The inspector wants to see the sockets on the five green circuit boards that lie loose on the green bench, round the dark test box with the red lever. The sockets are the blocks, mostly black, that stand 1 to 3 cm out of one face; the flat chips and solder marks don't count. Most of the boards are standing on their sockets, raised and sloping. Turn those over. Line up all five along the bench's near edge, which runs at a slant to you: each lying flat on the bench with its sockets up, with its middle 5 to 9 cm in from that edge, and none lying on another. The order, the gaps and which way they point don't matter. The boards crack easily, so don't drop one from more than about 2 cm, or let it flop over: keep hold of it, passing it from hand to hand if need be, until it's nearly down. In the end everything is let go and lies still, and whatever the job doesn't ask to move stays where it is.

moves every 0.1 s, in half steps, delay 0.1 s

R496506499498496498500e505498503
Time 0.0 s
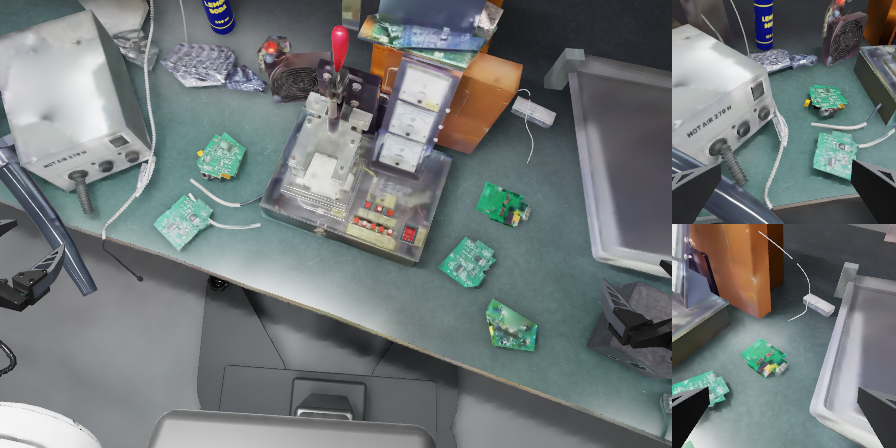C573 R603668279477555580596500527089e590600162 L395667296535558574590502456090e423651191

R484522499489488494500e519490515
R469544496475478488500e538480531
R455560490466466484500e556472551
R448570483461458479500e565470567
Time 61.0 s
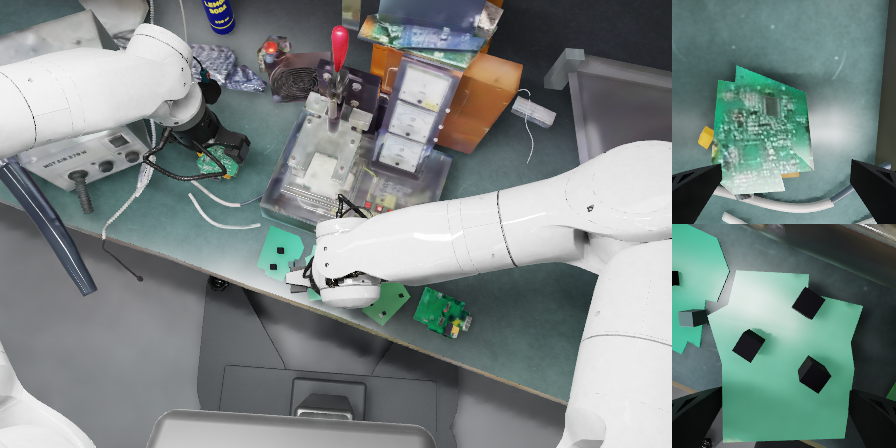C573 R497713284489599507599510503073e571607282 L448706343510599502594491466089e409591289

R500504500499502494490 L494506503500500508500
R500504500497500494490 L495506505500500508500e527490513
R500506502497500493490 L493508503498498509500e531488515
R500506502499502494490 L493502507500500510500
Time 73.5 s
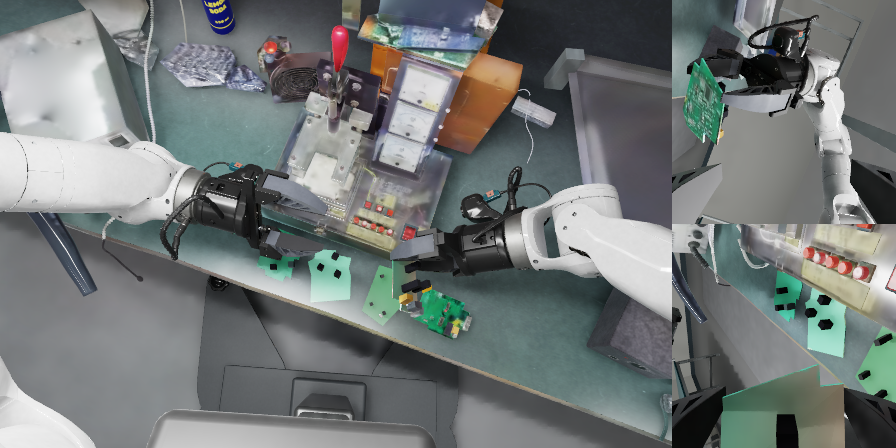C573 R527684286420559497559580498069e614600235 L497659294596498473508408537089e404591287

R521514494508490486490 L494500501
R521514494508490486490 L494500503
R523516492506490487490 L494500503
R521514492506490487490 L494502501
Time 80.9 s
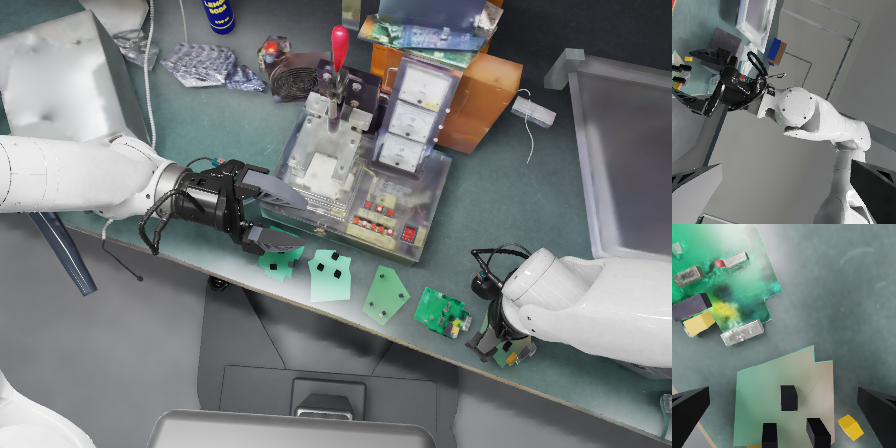C573 R570711266503600496572500569089e611587244 L490658296596498473508408537089e402591285

R498450500e507466472
R498460500e500464488
R500470500
R500486500
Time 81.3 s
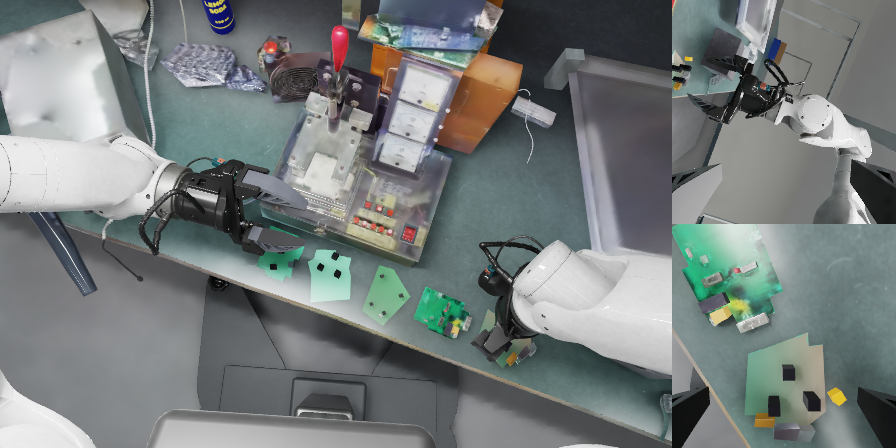C573 R570703266503600497572500569089e612582239 L490658296596498473508408537089e402591285

R498496500e496490503
Re497490505
hold
hold
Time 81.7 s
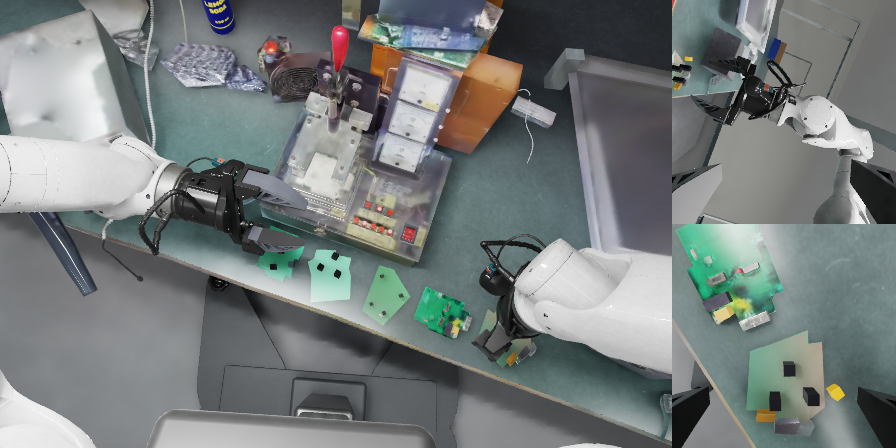C573 R569703266503600496572501569089e612581239 L490658296596498473508408537089e402591285

hold
hold
hold
hold
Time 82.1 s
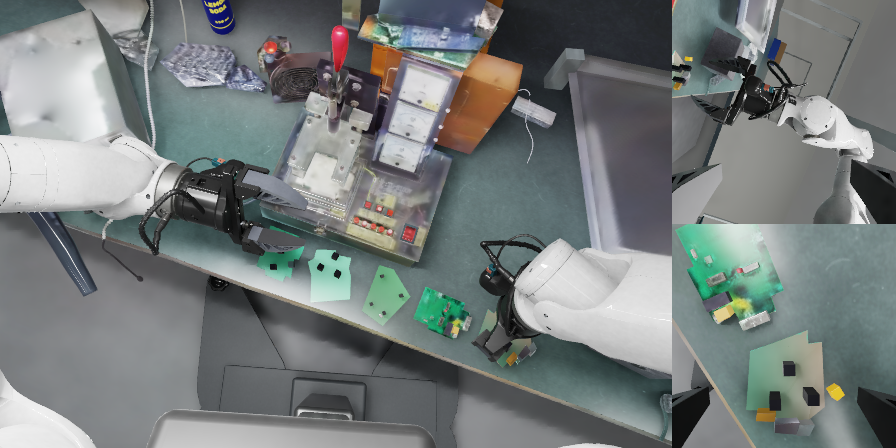C573 R569703266503600496572501569089e612581239 L490658296596498473508408537089e402591285

hold
hold
hold
hold
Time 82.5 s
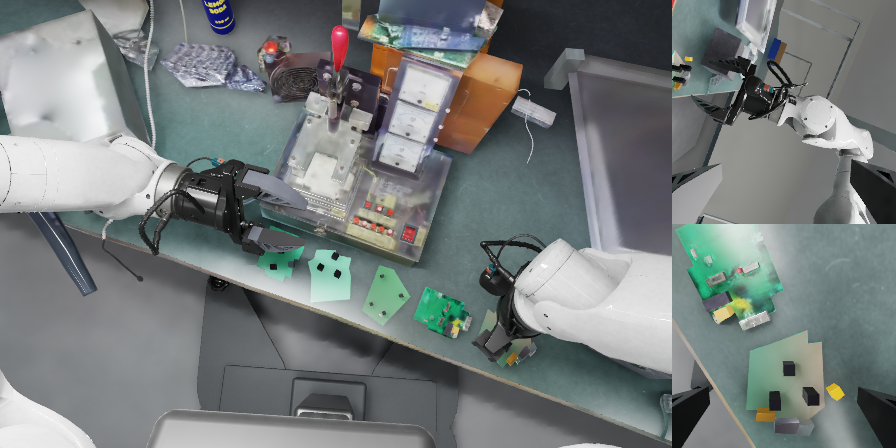C573 R569703266503600497572500569089e612581239 L490658296596498473508408537089e402591285

hold
hold
hold
hold
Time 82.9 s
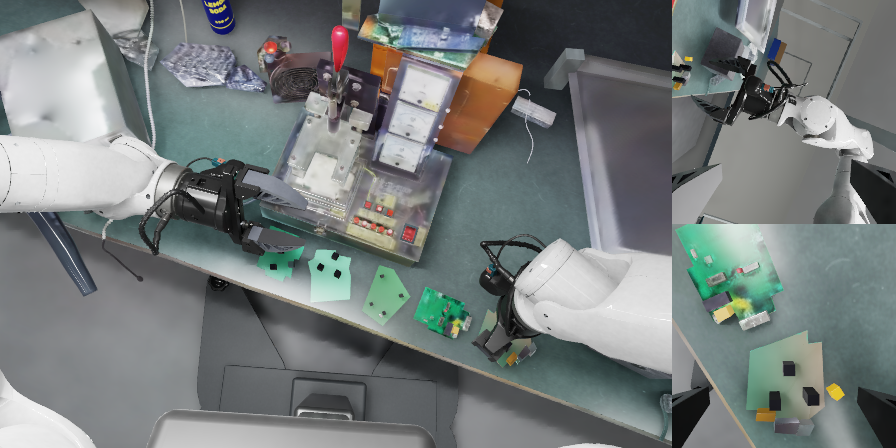C573 R569703266503600497572500569089e612581239 L490658296596498473508408537089e402591285

done
